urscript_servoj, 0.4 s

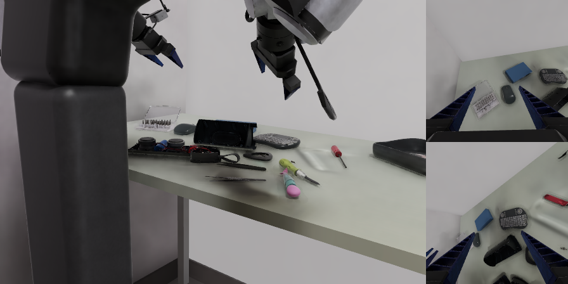R joints -18 -55 22 -128 -35 56 -12, 437 -162 179, 70 32 -63, -18 -78 -59, 103. L joints -8 10 7 -137 16 83 93, 442 214 213, 80 -14 -58, -18 -98 -1, 103. Camera -459 -654 256, 77 59 -23, 61 -79 2
servoj([-0.3144, -0.9642, 0.3900, -2.2394, -0.6176, 0.9714, -0.2164]) # right
rq_move(0) # right
servoj([-0.1410, 0.1673, 0.1188, -2.3871, 0.2708, 1.4412, 1.6201]) # left
rq_move(0) # left

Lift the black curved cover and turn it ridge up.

servoj([-0.4158, -0.9968, 0.5858, -2.2430, -0.5485, 0.9492, 0.1662]) # right
